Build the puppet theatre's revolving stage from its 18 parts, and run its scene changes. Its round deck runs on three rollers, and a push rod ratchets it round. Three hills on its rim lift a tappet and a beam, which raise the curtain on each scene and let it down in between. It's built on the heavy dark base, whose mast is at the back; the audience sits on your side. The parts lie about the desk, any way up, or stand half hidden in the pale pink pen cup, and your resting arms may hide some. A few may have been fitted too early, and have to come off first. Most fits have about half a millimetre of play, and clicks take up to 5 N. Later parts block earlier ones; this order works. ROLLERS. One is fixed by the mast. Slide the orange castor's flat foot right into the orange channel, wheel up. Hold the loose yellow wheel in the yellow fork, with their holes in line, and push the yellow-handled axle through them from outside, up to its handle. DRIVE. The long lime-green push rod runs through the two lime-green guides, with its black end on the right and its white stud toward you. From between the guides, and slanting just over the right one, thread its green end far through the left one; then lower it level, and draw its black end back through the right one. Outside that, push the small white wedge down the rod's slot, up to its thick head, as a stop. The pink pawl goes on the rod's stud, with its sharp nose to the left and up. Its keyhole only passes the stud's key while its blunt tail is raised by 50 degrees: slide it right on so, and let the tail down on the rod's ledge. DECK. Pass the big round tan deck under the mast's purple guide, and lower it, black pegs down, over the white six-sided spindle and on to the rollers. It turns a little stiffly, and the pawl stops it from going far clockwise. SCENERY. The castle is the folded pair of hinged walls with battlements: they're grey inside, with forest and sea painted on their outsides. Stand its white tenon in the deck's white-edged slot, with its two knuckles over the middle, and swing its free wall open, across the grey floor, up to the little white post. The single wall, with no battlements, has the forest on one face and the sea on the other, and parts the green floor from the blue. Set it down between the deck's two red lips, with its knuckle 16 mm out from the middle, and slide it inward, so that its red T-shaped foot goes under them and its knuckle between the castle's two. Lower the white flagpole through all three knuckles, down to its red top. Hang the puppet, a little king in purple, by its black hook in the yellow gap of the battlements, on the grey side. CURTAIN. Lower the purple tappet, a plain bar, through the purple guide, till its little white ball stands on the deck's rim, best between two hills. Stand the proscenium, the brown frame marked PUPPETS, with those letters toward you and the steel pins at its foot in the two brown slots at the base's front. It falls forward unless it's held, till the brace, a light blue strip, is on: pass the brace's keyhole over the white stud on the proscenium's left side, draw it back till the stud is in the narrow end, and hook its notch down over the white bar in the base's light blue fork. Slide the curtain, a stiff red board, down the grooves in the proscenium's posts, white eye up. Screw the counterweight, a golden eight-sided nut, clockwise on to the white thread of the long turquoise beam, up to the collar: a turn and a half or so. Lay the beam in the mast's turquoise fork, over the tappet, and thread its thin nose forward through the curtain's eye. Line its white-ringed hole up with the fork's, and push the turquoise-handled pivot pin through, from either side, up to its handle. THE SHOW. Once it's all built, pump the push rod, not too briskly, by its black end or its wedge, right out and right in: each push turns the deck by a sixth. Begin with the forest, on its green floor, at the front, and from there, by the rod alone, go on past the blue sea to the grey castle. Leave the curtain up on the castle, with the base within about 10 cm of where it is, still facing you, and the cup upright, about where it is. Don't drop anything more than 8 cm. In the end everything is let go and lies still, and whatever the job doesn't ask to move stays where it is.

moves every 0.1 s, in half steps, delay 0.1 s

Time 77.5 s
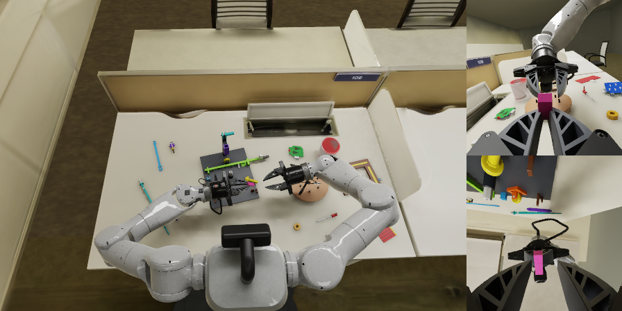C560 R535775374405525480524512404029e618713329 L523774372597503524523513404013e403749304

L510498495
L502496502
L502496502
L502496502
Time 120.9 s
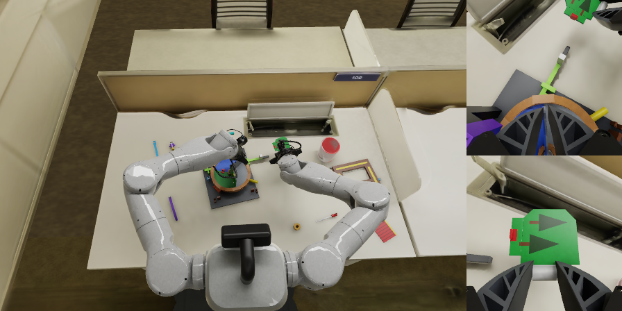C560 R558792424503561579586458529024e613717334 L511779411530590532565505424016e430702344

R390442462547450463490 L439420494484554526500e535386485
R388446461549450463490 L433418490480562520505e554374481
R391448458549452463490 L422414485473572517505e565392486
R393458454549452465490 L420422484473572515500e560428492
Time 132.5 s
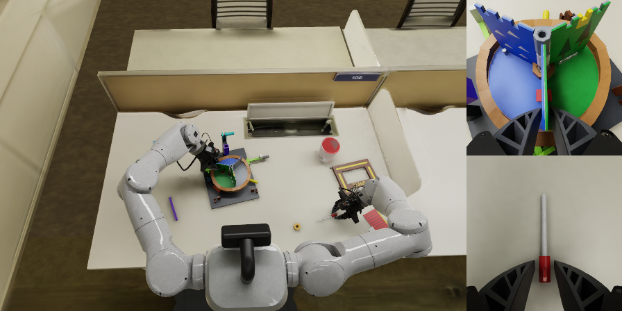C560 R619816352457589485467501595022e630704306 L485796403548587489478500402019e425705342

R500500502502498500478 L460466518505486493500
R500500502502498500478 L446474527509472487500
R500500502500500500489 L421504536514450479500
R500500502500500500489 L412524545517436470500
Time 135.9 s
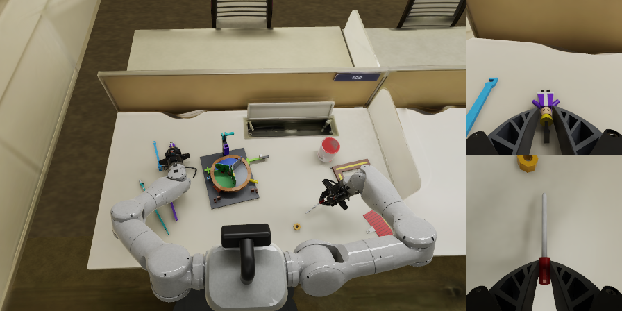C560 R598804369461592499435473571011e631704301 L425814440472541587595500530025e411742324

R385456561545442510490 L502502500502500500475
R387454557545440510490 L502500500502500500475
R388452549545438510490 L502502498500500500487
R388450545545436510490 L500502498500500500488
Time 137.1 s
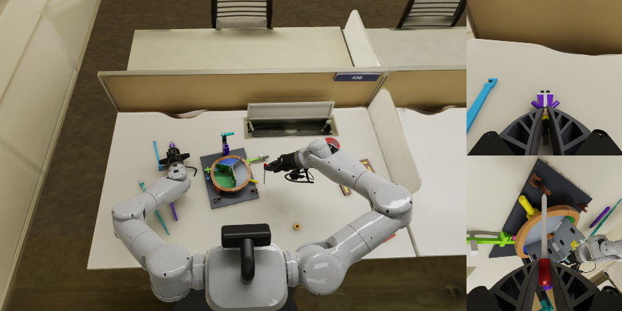C560 R531773395424564509456459420011e616699327 L425814440472540587595499530012e412742325

R391452517544440518490
R389452515546440518490
R398458510542446516490
R408464507536454517490
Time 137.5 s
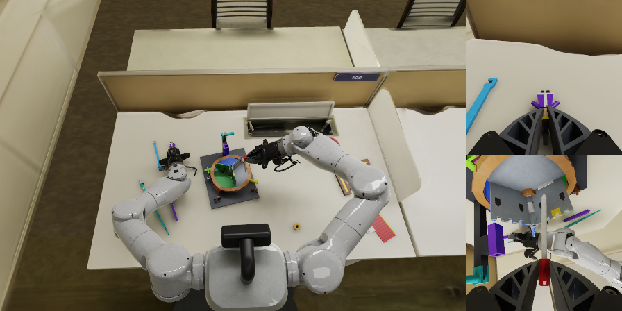C560 R509763398415553493499486401011e604699340 L425814440472540587595499530012e412742325

R432474505525466512490
R452484503517476506490
R478492502508488503490
R492498501
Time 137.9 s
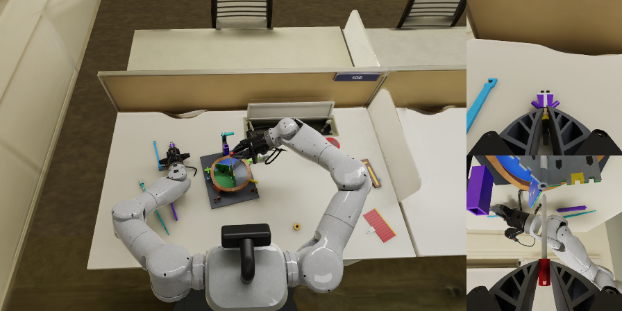C560 R499759399414549484518500402011e594700346 L425814440472540587595499530012e412742325

hold
hold
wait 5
R502508500500500500507
R506516499
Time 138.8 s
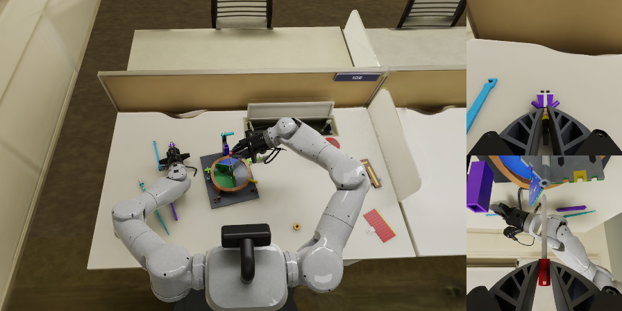C560 R499759399414549484518500402012e594700347 L425814440472540587595499530012e412742325

R506518499
R504516502
R504514504
R502514502
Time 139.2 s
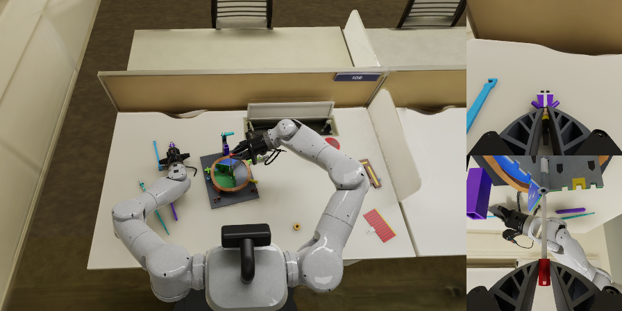C560 R499762399414549484519500402012e593702347 L425814440472540587595499530012e412742325

R500518502
R500520502
R500524502
R498524500
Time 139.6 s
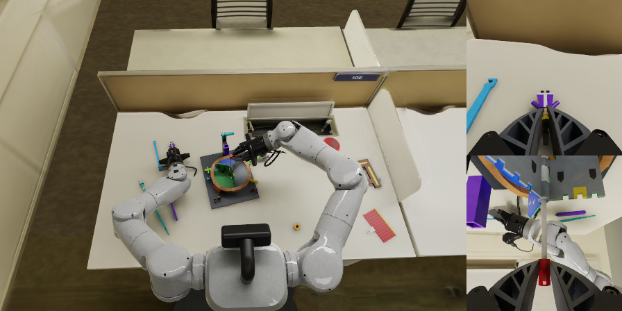C560 R499765399414549484518500402012e593703347 L425814440472540587595499530012e412742325

R500522500
R502518502
R502520502
R500522502
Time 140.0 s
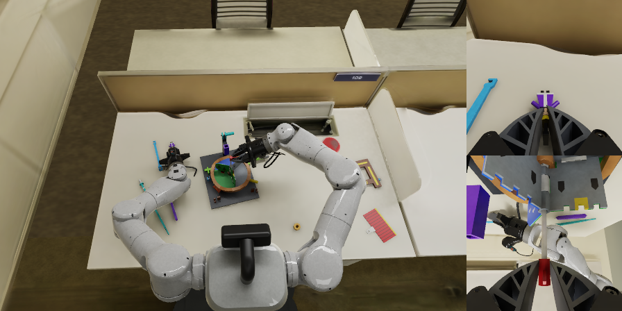C560 R499769399414549484518500402012e592705348 L425814440472540587595499530012e412742325

R500526500
R500528500
R502528500
R502528502
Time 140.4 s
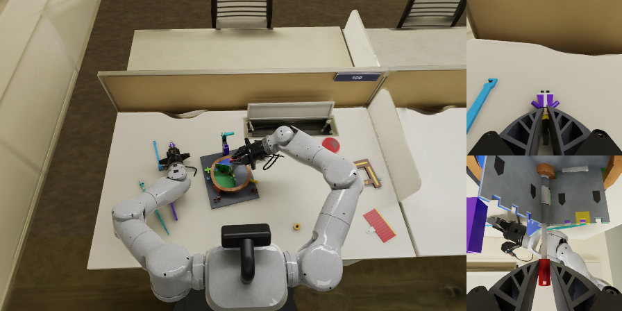C560 R499774399414549484518500402012e591707349 L425814440472540587595499530012e412742325

R500528502
R500528500
R500528500
R502528502
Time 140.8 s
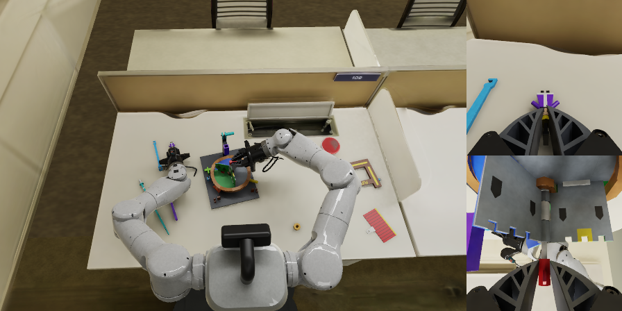C560 R499779399414549484518500402012e590710350 L425814440472540587595499530012e412742325

R502522502
R502518500
R500510500
R500506502
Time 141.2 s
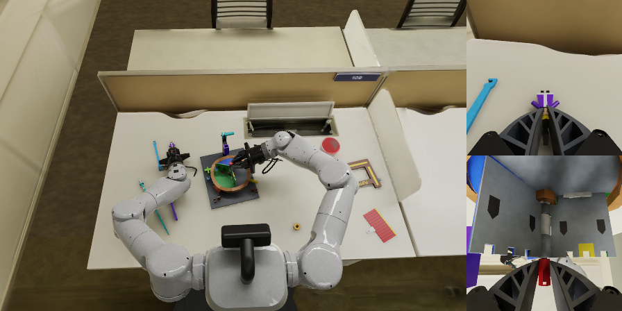C560 R499782399414549484518500402012e589712350 L425814440472540587595499530012e412742325

hold
hold
hold
hold
R502502500500500498516 L502482498
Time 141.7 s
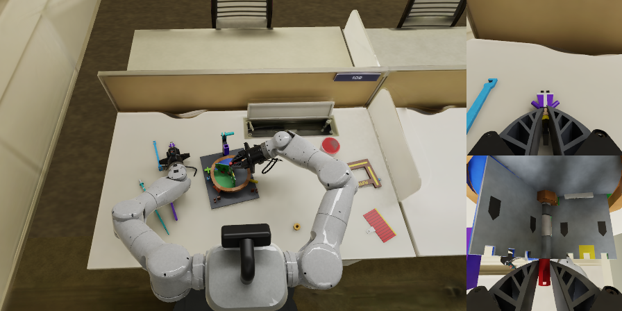C560 R499782399414549484518500402012e589712350 L425814440472540587595499530012e411741324

R502502500500500498516 L502464498
R500500500500500500510 L527440493489512513490
L553420491482522524490
L581404488479534530490
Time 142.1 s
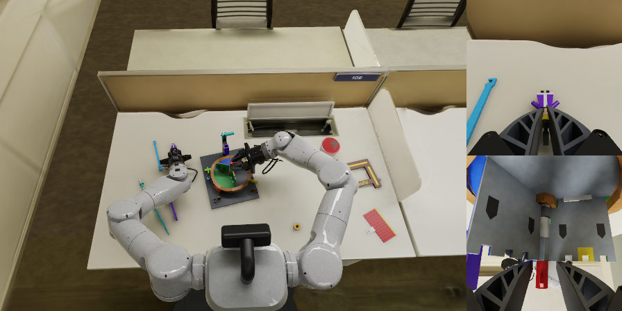C560 R499783399414549484518500402027e589712350 L432808436476548584597511521012e408736324

L593404481475538535490
R516488502 L594398479477540530490e488456503
R533480507 L598396476478542524490e490462503
R559484510498512504500 L592396473482542518490
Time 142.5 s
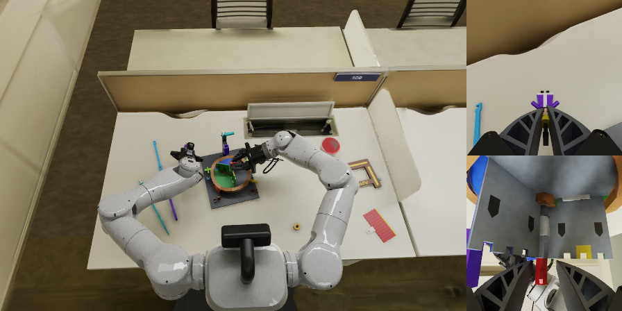C560 R502780399414549484519500402027e592711348 L451794428487563576592536486012e406726325

R577494511495526507500 L594394471483542516490
R603518506489548511500 L585392468487544511490
R615534503484566518500 L589392465491546507490
R624542496480570518500 L581394462493546507490
